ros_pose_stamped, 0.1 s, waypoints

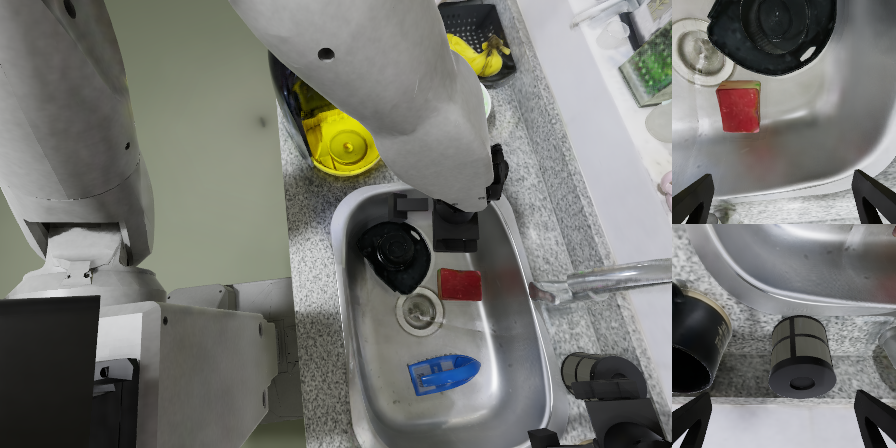R 637 -124 323, 35 0 -94, -1 100 -1, 88. L 507 203 266, 17 -3 -98, 17 98 0, 85. Base. Camera 284 55 840, 4 29 -96, 99 -12 0
right_pose: {position: {x: 0.6367, y: -0.1242, z: 0.3231}, orientation: {x: -0.007, y: 0.984, z: -0.002, w: 0.175}}
right_gripper: {position: 0.0884}
left_pose: {position: {x: 0.5071, y: 0.2030, z: 0.2657}, orientation: {x: 0.087, y: 0.992, z: -0.006, w: 0.088}}
left_gripper: {position: 0.0851}
base: {forward: 0.0000, left: 0.0000, turn_left: 0.000}

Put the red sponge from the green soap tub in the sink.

finished: true
